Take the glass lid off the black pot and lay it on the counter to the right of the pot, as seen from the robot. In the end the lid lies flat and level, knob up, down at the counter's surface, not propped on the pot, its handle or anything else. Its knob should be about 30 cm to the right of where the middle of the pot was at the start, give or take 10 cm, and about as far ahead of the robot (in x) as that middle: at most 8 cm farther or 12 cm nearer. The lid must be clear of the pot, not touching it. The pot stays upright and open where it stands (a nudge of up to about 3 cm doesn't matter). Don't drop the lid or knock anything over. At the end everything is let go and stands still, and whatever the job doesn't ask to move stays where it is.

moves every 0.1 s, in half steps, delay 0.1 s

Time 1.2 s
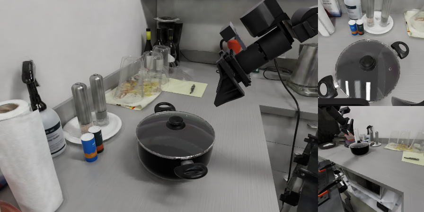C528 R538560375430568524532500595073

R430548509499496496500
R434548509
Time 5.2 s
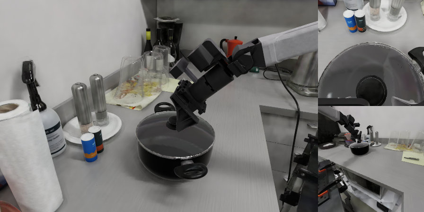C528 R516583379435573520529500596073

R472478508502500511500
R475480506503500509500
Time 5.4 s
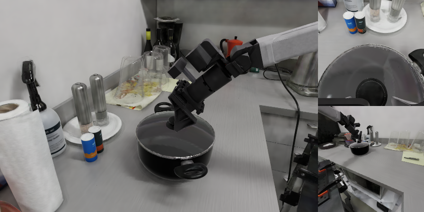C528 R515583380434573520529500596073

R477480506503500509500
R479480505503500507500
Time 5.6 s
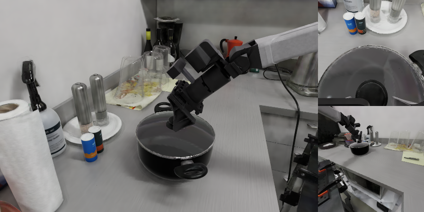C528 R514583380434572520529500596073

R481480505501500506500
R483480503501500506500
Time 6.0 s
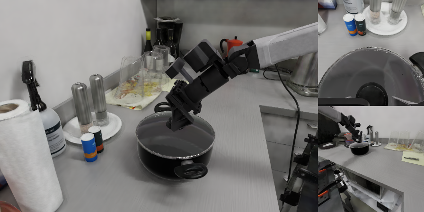C528 R513583380433572520529500596073

R488482502501500506460
R489482502501500504460
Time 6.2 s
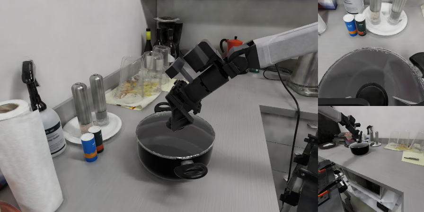C528 R512583380433572520529500596066

R491486503501500504460
R493486503501502504460
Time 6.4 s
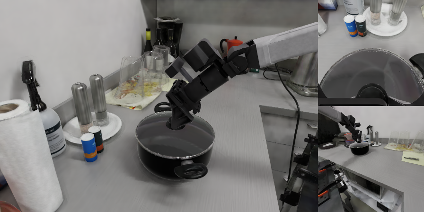C528 R512582380433572520529500596056

R493486503501502504460
R493486503501502504460
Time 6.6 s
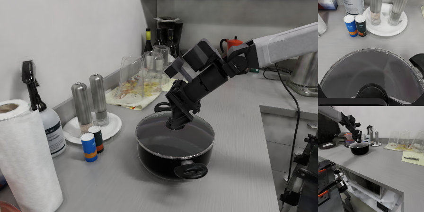C528 R512582380433572520529500596056

R494472501
R494456501
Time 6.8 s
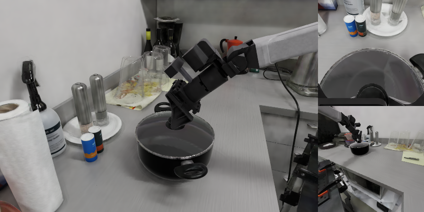C528 R512582380433572520529500596056

R494434501
R494412501501500506490
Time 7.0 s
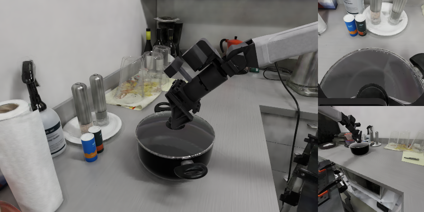C528 R512582380434573519529500596056

R489400502502500511490
R487396504504500513490
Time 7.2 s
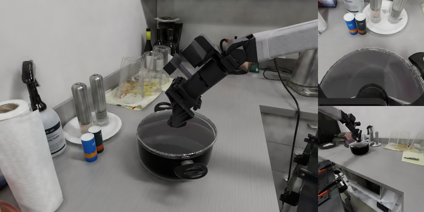C528 R513580380436575519529500596056

R487414504504500513490
R491432503504500511490
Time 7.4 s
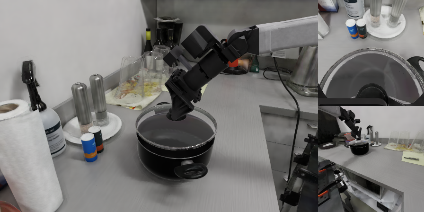C528 R512573380435574519529500596056

R495452503503500509490
R496462501503500509490
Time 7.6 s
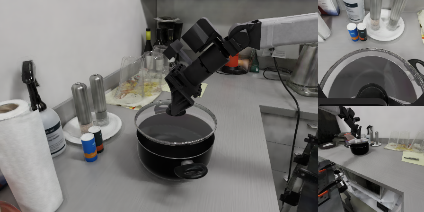C528 R512571380435573519529500596056

R491462503502500511490
R485456506504500513490
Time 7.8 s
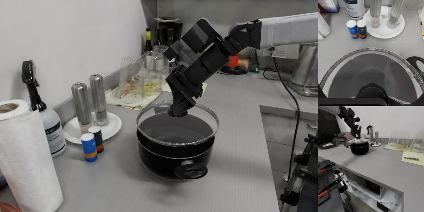C528 R513571380436575519529500596056

R483456505504500515490
R483454505506500515490
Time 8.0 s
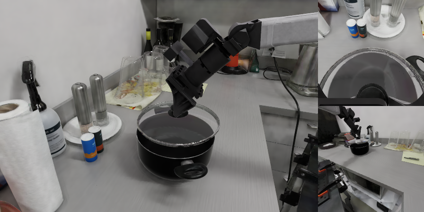C528 R513572380437575519529500596056

R483456505506500515490
R485458506504500515490
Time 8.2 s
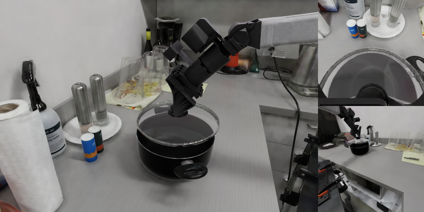C528 R513571380437575519529500596056

R485460506504500513490
R489464504504502513490
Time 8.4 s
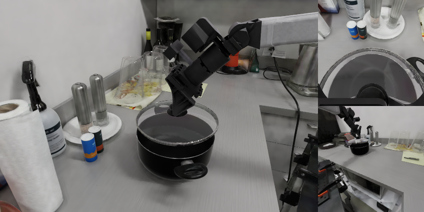C528 R512571380436574519529500596056

R493470503503500509490
R498478502
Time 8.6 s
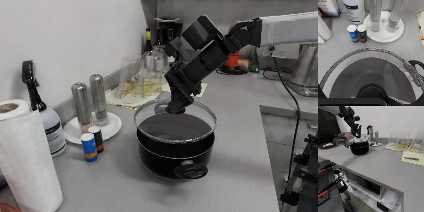C528 R511569381434572520529500596056

R504484499
R504484499
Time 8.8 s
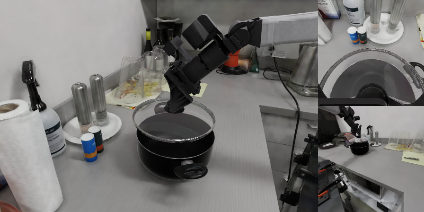C528 R510568381433572520529500596056

R506486499
R504490499
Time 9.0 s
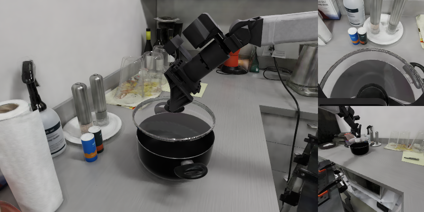C528 R511567381432571520529500596056

R504498499
R504506499
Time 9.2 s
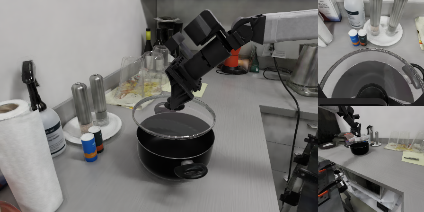C528 R511566381432570520529500596056

R504510499
R504510499
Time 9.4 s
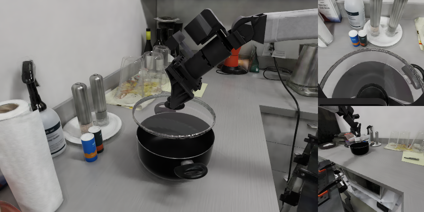C528 R511565381431570520529500596056

R504510501
R502508500
R502508500
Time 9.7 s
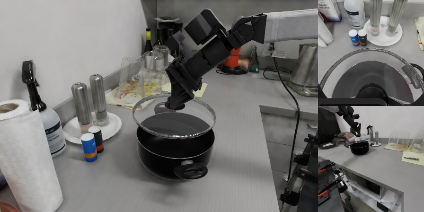C528 R511566381432570520529500596056

R502506500
R500506500
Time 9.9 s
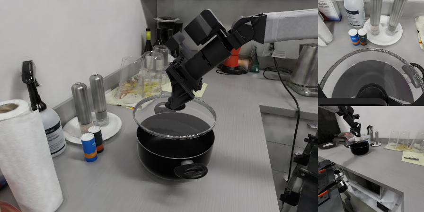C528 R511566381432571520529500596056

R500506500
R509506520500506500490
R520504540500510500490
R530506562500514500490
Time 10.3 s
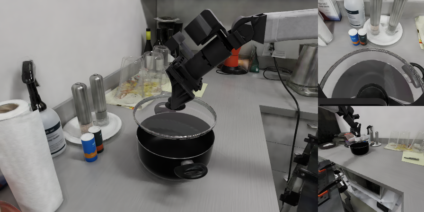C528 R511566381432571520529500596056

R543506582500518498490
R544502588500520500490
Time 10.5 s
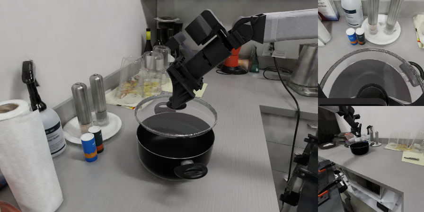C528 R513567384433571521531501595056

R544498588502520500490
R545496582502520502490
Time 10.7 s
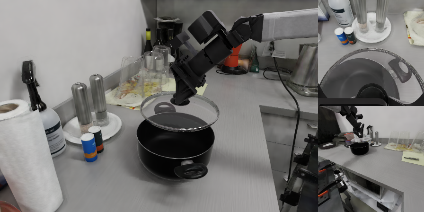C528 R516567392435572525537501593056

R542496576502518502490
R542498576502518500490
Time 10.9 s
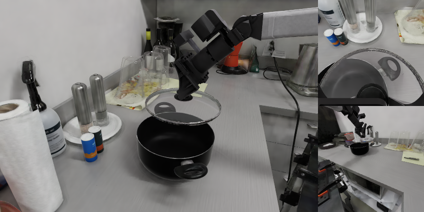C528 R520567399437572528542501591056

R543498582502520500490
R543498584502520500490
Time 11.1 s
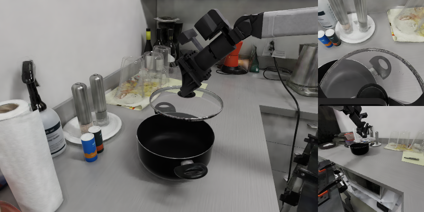C528 R523567405438572531546501589056

R544498586500520500490
R543498586502520500490
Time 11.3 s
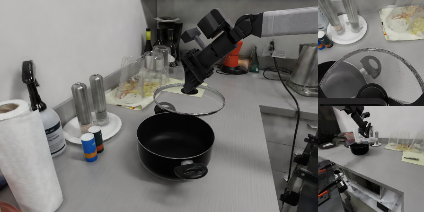C528 R527567411440572534550501586056

R541498586500520500490
R539506585500518500490
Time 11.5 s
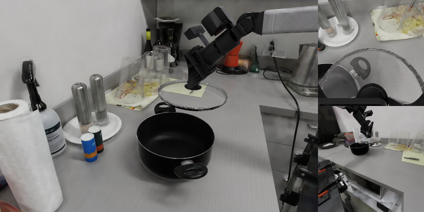C528 R530565418441571538555501584056

R539516585498518498490
R537530583497518495490
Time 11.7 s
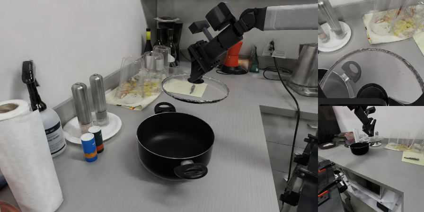C528 R534561424441569542559501581056

R539546583493518491490
R539558581491518490490
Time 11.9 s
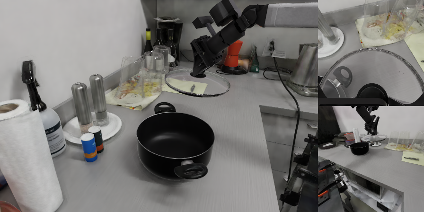C528 R537559431443568546563501578056

R542562580492518489490
R539582571491516490490
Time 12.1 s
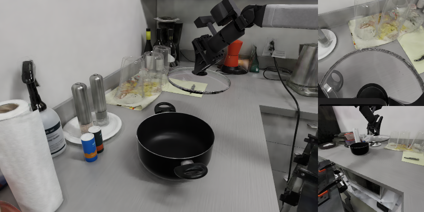C528 R539560438445568548567501575056

R534598562491514490490
R527606555493512493490
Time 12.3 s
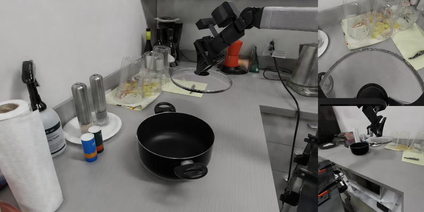C528 R543562443448569550570501572056

R514626541495508493490
R505642529495506495490
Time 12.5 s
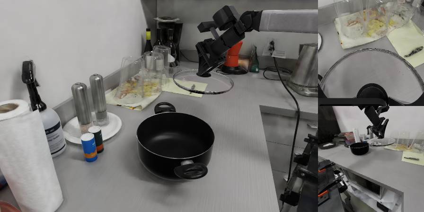C528 R546566447450570551572501570056

R501648520495504495490
R497646516
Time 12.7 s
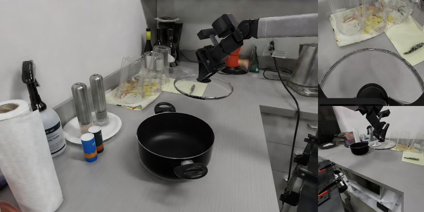C528 R547574448451571551573501569056

R495640517
R495614517
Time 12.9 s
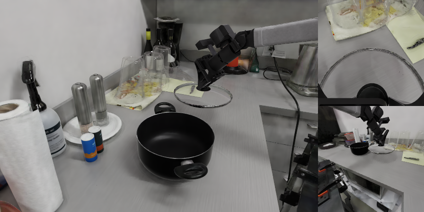C528 R547583448452573550573501569056

R495606517
R495602515
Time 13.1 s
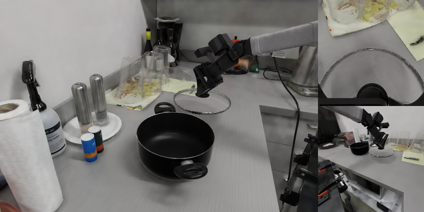C528 R547589448453573549573501569056

R498596514
R502596511
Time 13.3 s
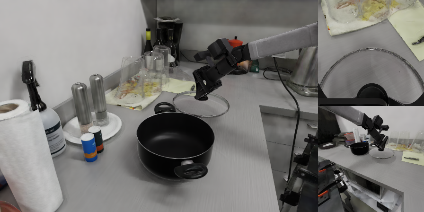C528 R546593449452572550573501569056

R505590507
R507584505
